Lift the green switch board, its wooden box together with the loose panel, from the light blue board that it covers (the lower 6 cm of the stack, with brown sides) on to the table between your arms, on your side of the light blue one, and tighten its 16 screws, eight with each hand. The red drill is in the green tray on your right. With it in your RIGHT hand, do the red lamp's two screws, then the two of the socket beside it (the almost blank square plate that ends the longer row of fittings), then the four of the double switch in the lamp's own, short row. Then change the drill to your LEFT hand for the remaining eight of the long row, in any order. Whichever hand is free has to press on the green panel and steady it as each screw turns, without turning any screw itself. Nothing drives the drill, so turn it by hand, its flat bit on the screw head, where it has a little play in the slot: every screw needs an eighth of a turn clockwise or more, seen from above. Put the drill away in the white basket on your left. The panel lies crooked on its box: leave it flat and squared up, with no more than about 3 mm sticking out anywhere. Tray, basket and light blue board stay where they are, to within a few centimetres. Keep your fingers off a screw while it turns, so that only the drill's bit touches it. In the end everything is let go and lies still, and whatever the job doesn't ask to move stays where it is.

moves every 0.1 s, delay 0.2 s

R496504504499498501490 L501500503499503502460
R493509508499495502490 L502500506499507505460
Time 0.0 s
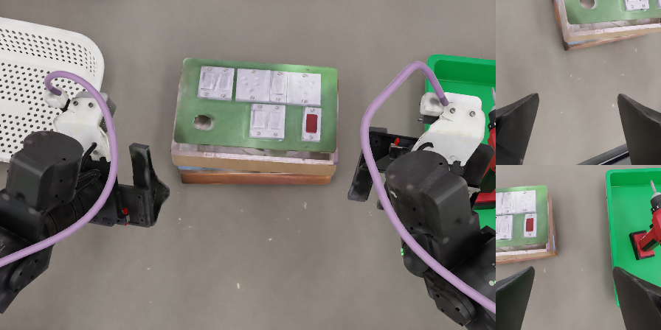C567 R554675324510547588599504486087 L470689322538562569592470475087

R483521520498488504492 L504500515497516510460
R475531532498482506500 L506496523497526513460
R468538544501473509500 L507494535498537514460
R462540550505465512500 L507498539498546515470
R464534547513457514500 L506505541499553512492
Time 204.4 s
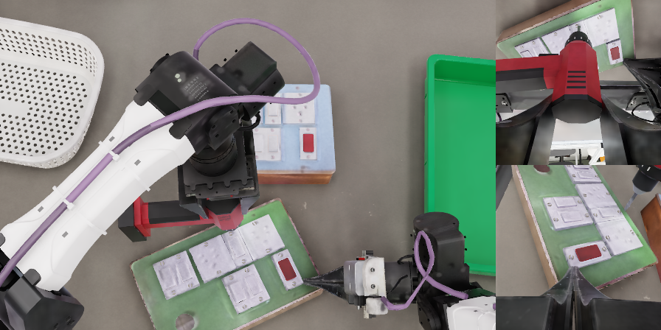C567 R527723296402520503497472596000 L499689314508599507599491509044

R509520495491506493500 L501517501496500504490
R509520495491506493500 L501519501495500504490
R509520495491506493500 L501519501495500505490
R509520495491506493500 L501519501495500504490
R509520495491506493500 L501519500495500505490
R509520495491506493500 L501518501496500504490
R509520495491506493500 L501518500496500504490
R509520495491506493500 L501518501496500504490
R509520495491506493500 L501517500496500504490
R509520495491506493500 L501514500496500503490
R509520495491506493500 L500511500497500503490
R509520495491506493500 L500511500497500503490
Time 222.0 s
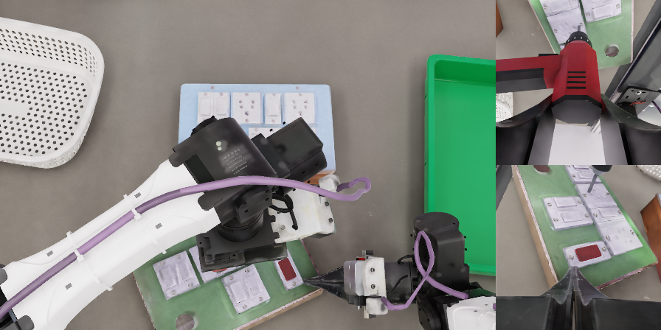C567 R527723296402520503497472596000 L495690300504600502517501401044

R509520495491506493500 L500500498
R509520495491506493500 L500500498500501500490
R509520495491506493500 L501500497
R509520495491506493500 L501500497
R509520495491506493500 L500500498
R509520495491506493500
R509520495491506493500
R509520495491506493500
R509520495491506493500
R509520495491506493500
R509520495491506493500
R509520495491506493500
R509520495491506493500 L500502499
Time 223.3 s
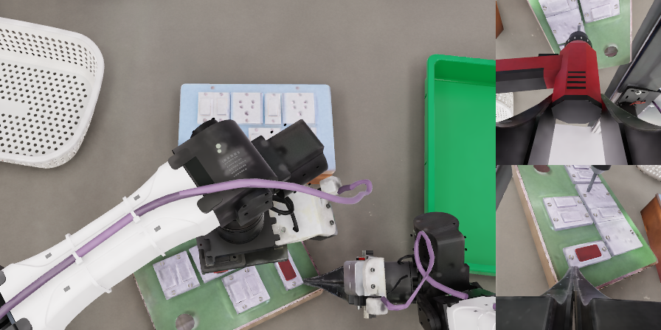C567 R527723296402520503497472596000 L495689300505600502516502401044

R509520495491506493500
R509520495491506493500
R509520495491506493500
R509520495491506493500
R509520495491506493500 L501504500
R509520495491506493500 L501506501499500501490
R509520495491506493500 L502508501499500502490
R509520495491506493500 L502509502498500502490
R509520495491506493500 L503511502498500503490
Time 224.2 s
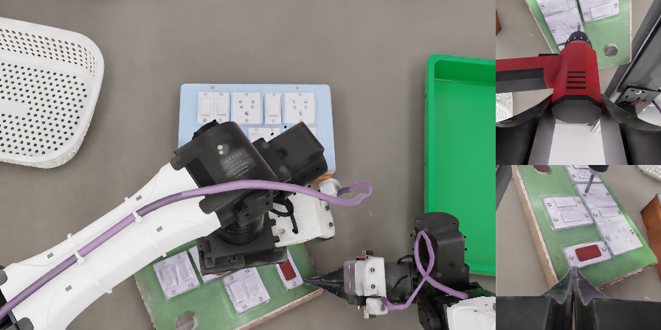C567 R527723296402520503497472596000 L495690299504600502516501401044

R509520495491506493500 L503514502497500504490
R509520495491506493500 L504516502497500505490
R509520495491506493500 L504519503496500506490
R509520495491506493500 L504518503497500505490
R509520495491506493500 L503515502497500504490
R509520495491506493500 L503514502497500504490
R509520495491506493500 L503513502497500504490
R509520495491506493500 L503514502497500504490
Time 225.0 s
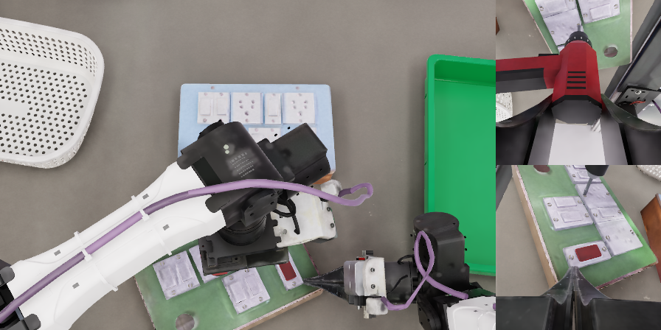C567 R527723296402520503497472596000 L495691299502600501516501401044

R509520495491506493500 L503514502497500504490
R509520495491506493500 L503513502498500504490
R509520495491506493500 L503513502498500504490
R509520495491506493500 L502513502498500503490
R509520495491506493500 L502513502498500503490
R509520495491506493500 L503513502498510504490
R509520495491506493500 L503513502498521504490
R509520495491506493500 L504513503497542504490
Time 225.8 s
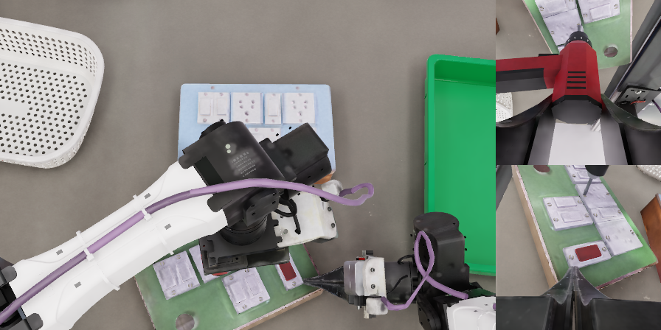C567 R527723296402520503497472596000 L495691300502600501516500401044

R509520495491506493500 L505513503497560505490
R509520495491506493500 L506513503496572505490
R509520495491506493500 L506514503496579505490
R509520495491506493500 L506514503495582504490
R509520495491506493500 L506514503494583504490
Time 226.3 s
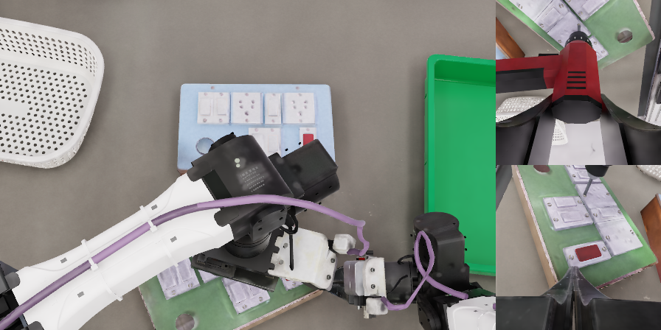C567 R527723296402520503497472596000 L496691300499600501455500411044

R509520495491506493500 L506514502493579504490
R509520495491506493500 L506514502493575503490
R509520495491506493500 L501499499497554499490
R509520495491506493500 L497484496501534495490
R509520495491506493500 L493476493502518492490
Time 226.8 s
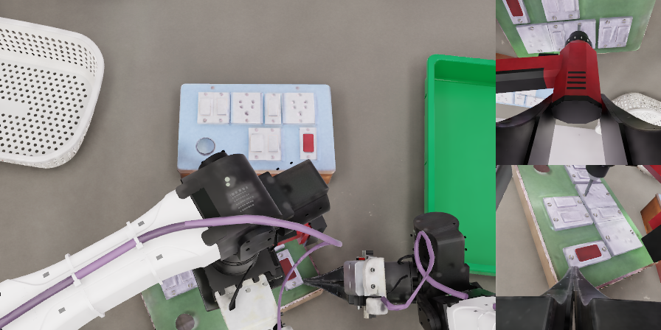C567 R527723296402520503497472596000 L497691301496600500402496479044

R509520495491506493500 L491468492504509489490
R509520495491506493500 L489470494503497489490
R509520495491506493500 L488477496502486491490
R509520495491506493500 L484488498499466493490
R509520495491506493500 L479496499497448493490
